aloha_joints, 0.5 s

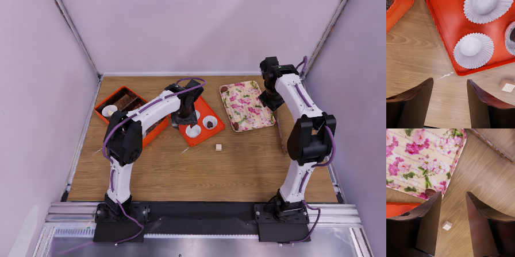R joints 7 108 101 -68 23 60, 398 -288 173, 28 -36 -89, -82 -57 -3, 36. L joints -37 117 100 -60 -14 -46, 347 70 111, 31 6 -95, 19 -98 0, 50. Camera -192 11 952, 53 2 -85, 1 -100 -2
[-0.648, 2.044, 1.738, -1.049, -0.243, -0.801, 0.58, 0.127, 1.887, 1.754, -1.189, 0.403, 1.054, 0.42]

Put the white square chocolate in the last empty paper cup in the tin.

[-0.949, 2.335, 2.149, -1.196, -0.284, -0.956, 0.58, 0.111, 1.881, 1.790, -1.248, 0.427, 1.057, 0.42]
